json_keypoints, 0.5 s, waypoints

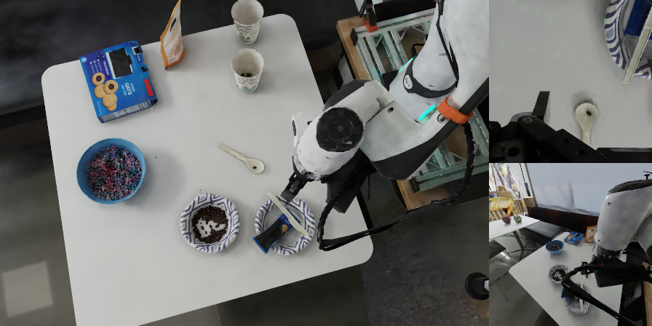R 401 173 176, 3 -8 -100, 77 64 -3, 89. Camera 590 391 1126, -7 -28 -96, -97 26 0
{"arm": {"points": [397.6, 182.5, 295.2, 358.9, 138.4, 177.2, 442.7, 207.4, 174.0]}}

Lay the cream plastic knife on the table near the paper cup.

{"arm": {"points": [425.9, 244.8, 248.0, 377.8, 221.1, 127.6, 475.3, 269.0, 128.3]}}
